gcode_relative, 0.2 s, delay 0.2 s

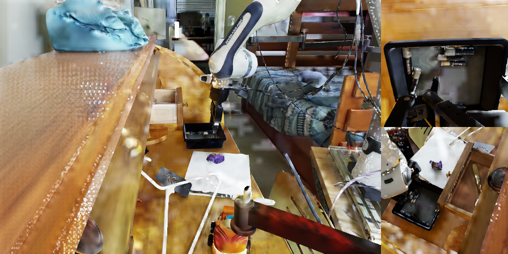R 533 -217 83, 12 5 -99, -29 96 1, 73. Camera 375 808 512, 22 -89 -39, -97 -24 0

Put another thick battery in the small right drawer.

G91 G1 X-3.1 Y-2.4 Z-4.4 A-0.2 B0.8 C-0.1 S72.0
